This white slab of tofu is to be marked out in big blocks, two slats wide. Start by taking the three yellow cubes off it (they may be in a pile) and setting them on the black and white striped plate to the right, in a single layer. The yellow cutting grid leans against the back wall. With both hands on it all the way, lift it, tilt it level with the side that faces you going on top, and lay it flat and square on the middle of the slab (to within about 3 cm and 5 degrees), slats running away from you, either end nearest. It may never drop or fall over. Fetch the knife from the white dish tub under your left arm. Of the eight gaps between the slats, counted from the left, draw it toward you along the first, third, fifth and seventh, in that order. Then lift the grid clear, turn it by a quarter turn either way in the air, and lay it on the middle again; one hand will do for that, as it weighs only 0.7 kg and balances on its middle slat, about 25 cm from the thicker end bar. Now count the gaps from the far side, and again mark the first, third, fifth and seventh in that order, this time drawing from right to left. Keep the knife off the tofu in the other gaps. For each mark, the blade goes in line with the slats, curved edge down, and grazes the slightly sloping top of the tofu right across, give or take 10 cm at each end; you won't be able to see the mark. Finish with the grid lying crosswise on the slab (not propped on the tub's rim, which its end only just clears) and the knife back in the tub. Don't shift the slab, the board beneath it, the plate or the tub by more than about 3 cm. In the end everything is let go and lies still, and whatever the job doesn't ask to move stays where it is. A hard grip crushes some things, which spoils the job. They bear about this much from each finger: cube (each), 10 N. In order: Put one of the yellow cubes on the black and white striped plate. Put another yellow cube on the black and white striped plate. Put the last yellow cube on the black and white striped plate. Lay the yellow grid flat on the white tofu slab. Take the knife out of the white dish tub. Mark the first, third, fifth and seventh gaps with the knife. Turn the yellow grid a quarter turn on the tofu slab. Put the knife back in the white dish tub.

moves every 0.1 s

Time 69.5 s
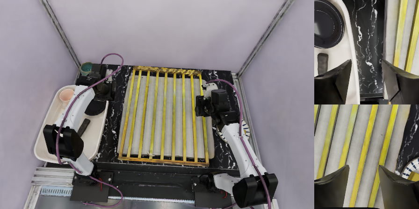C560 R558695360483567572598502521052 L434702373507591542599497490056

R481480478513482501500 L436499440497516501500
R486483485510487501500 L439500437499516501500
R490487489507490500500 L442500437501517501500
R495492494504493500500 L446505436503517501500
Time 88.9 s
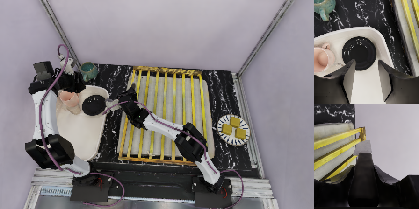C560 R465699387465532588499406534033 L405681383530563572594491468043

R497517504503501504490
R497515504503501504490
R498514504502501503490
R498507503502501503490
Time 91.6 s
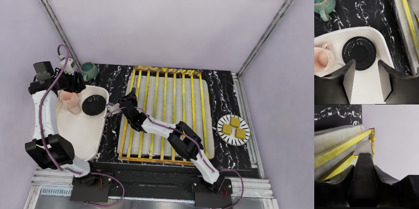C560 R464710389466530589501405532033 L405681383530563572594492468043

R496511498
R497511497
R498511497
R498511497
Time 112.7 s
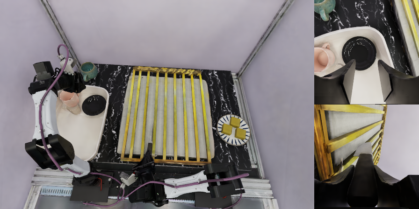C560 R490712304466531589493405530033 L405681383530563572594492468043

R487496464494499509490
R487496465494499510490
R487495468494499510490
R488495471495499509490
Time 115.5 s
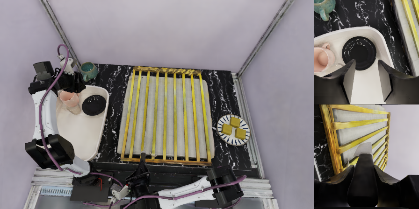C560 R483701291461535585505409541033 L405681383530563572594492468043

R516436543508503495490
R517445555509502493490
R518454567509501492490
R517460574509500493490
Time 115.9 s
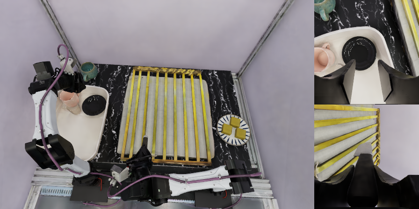C560 R486686307464534587507408539033 L405681383530563572594492468043

R524471580509499492490
R528478582508497493490
R536486584508496494490
R539488584508495495490
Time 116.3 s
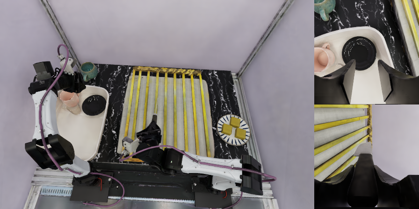C560 R497683334468534588505408538033 L405681383530563572594492468043

R539489583508494497490
R537490582508493497490
R534490579508493498490
R532491576508492498490
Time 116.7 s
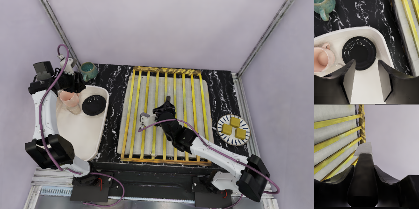C560 R511683358470534589504407537033 L405681383530563572594492468043

R521499568508492498490
R513508561507491497490
R502509548508492498490
R496504539509493500490
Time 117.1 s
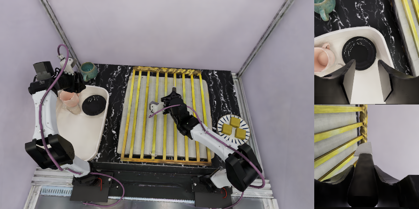C560 R521693379468538587501408540033 L405681383530563572594492468043

R494493529511495502490
R495486522512496502490
R498477515512498502490
R500473511512499502490
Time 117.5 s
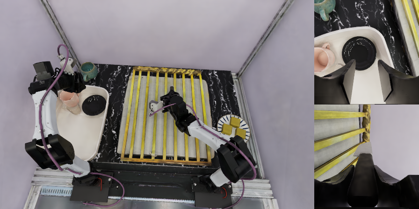C560 R519698383465537586500408540033 L405681383530563572594492468043

R502473508511500502490
R503475507510500501490
R504477507509501500490
R505478507508501500490
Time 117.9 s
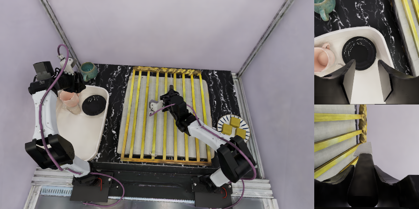C560 R519696384463534587500407537033 L405681383530563572594492468043

R504480506507501500490
R503483504506501500490
R502486502505501501490
R501490501503501501490
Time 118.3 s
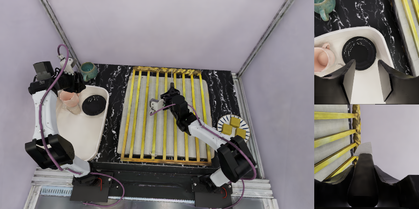C560 R519693386463530588500405532033 L405681383530563572594492468043

R502493500
R502495499
R502497499
R502497499
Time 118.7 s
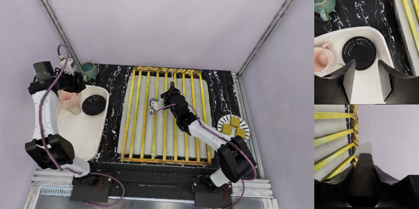C560 R519692386464529589500405531033 L405681383530563572594492468043

R501499499
hold
R500502499
R500503499
R500503499
R500503499
R500503499
R500503499
R500502499
R500503499
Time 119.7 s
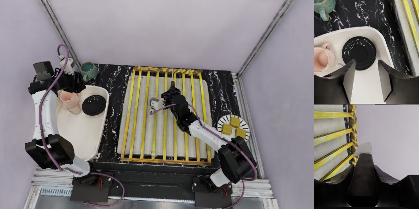C560 R520691386464528589501405530033 L405681383530563572594492468043

R500502499
hold
hold
hold
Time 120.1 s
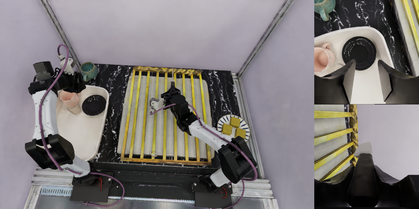C560 R520691386464529589500405531033 L405681383530563572594492468043

hold
R499509500
R500518500
R500528500
R500539500
R500548500
R500550500
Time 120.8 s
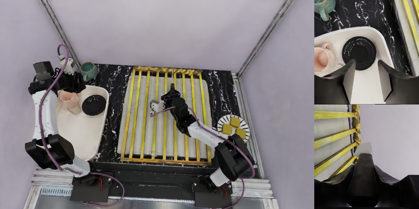C560 R520695386464527589501405530033 L405681383530563572594492468043

R500543500
R500535500
R500531500
R500533500
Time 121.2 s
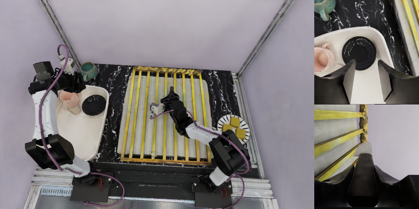C560 R520704386464528589501405530033 L405681383530563572594492468043

R500533499
R501532498
R501526497
R502521497
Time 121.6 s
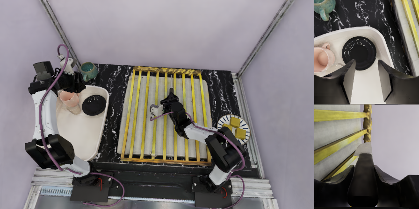C560 R519708386464527589501405530033 L405681383530563572594492468043

R502519497
R502520497
R502521496
R502522496497499498490
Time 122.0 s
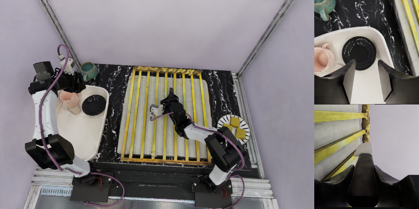C560 R520708386464526589502404529033 L405681383530563572594492468043

R502521496497499498490
R501513498
R500505499
R500505499
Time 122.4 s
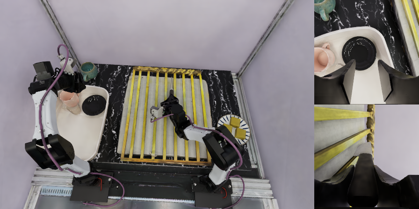C560 R520711386464527589501405530033 L405681383530563572594492468043

R500504499
R500504499
R500504499
R501504500
R501504500
R501504500
R501504499
R500504499
R500503499
R500504499
R500503499
R500503499
R500503499
R500503499
R501503499
R500505490
R500506481
R500506467
R501506456
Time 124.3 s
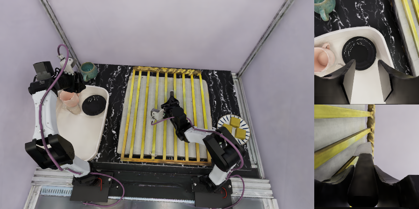C560 R520712381463526589500404528033 L405681383530563572594492468043

R500505449496501500490
R500504448496501501490
R501504449495502502490
R503504450496503501490
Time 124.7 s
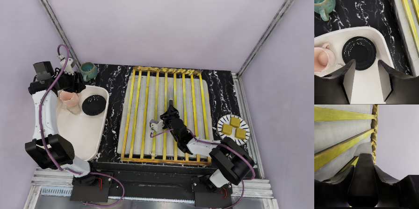C560 R519712368462527588499404529033 L405681383530563572594492468043

R504505450496503501490
R506505451496504501490
R507505451496504501490
R508505451496504501490
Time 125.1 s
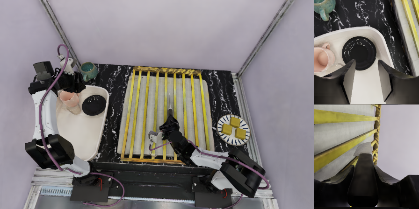C560 R517711351460528587499405530033 L405681383530563572594492468043

R508505452496505501490
R509505452496505501490
R509505453496506501490
R511505453496506501490
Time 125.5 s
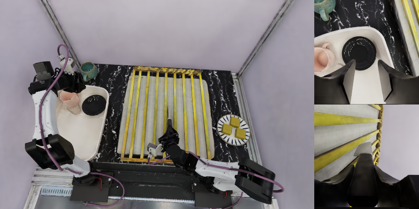C560 R516711336459529586499405531033 L405681383530563572594492468043

R512505455497506501490
R513506457497507500490
R514506461497507500490
R513505464497507500490
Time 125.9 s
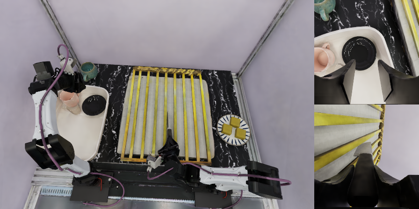C560 R516711322459529586498405532033 L405681383530563572594492468043

R511504468497507500490
R509504470497506501490
R507504473497505501490
R506503474497504502490
